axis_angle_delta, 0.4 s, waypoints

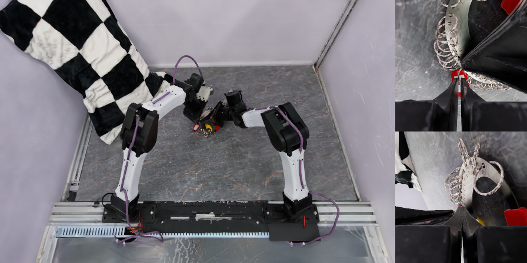R 409 20 15, 37 75 -55, -23 -50 -83, 0. L 398 49 29, 15 -30 -94, -56 -81 17, 2. Camera -167 14 956, 48 3 -88, 1 -100 -3

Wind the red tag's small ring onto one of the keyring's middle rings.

right position: -0.3 -0.6 -1.2; rotation: -0.44 0.89 -0.12 2.9
left position: -0.3 -0.5 -0.1; rotation: 0.56 0.81 -0.17 7.8; gripper: 0.0
